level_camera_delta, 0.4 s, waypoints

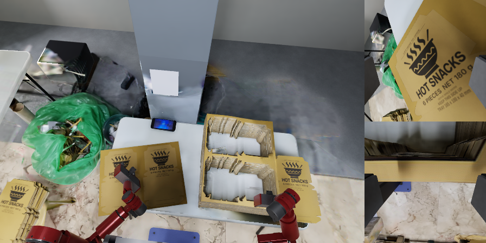R 426 1147 184, -2 100 5, 100 2 -9, 78. L -285 1281 393, -22 71 67, 65 62 -44, 78. Camera 1398, 2 87 49, 100 -2 0

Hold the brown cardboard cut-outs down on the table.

L577528473518553536499
